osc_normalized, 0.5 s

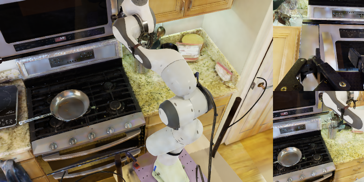R 552 -43 731, 67 -10 -74, 16 99 2, 61. Camera -499 485 1556, 56 -33 -76, -51 -86 0

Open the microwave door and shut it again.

[0.100, 0.031, 0.169, -0.025, -0.080, -0.018, -0.33]
